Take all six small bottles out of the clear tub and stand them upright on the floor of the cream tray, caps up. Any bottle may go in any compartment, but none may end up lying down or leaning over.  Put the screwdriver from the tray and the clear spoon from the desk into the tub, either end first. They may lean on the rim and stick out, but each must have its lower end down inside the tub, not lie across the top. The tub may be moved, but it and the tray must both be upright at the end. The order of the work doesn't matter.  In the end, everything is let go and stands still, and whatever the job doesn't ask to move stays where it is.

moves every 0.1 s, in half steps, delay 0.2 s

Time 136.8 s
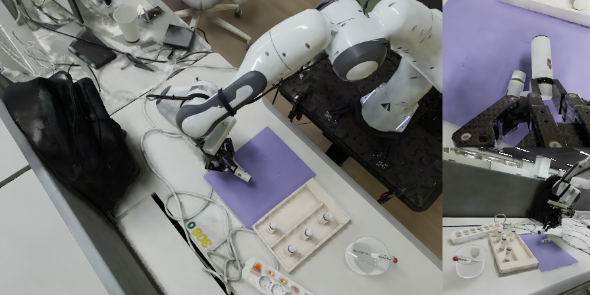C564 R516743346560572464448501414020e577632386

R496506499
R494506499
R494506499
R494506499
R494506499
R509486490509502513490
R521466481517504523490
R550430463532506539490
R582394452543508550490
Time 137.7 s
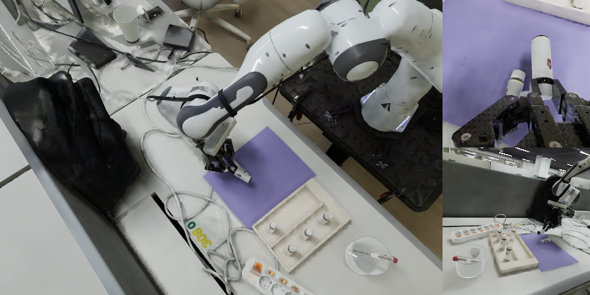C564 R515744346558573465448500415020e578630384

R607386450551510558490
R627396455555510561490
R644432468557512562490
R644468476556512563490
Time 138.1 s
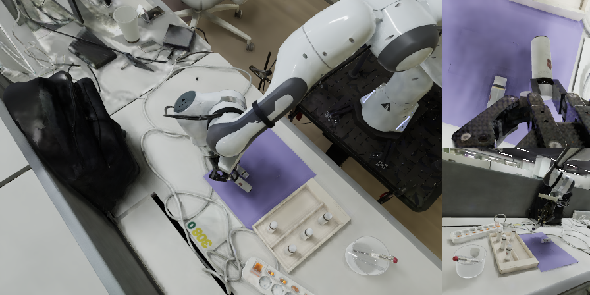C564 R517734335536591479443504418020e592611375

R631488477554512565490
R618494472551510566490
R605492468546510563490
R576490478534508548490
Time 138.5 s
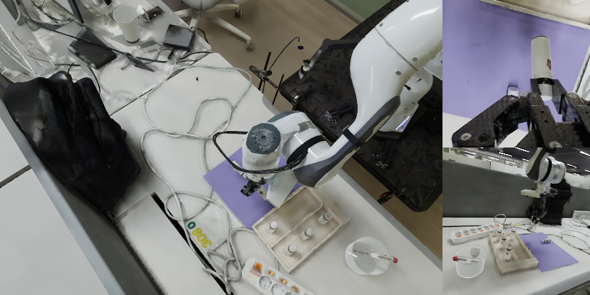C564 R534728327504599509436510423020e615594368

R570490474533508549490
R570496468538508553490
R582502461545510559490
R584524453543508552490
